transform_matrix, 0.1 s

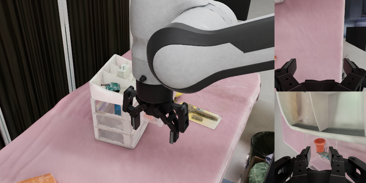R 479 -26 197, -11 70 -71, 10 -70 -71, 34. L 332 246 309, -1 -1 -100, -100 1 1, 85. Camera 114 689 760, 42 -71 -57, -87 -50 -1
right matrix: 0.989 0.099 -0.108 0.479 0.147 -0.702 0.697 -0.026 -0.007 -0.705 -0.709 0.197; gripper: 0.034
left matrix: -0.006 -1.000 -0.008 0.332 -1.000 0.006 -0.015 0.246 0.015 0.008 -1.000 0.309; gripper: 0.085

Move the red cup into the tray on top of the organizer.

right matrix: 0.989 0.099 -0.109 0.479 0.147 -0.702 0.697 -0.026 -0.007 -0.705 -0.709 0.197
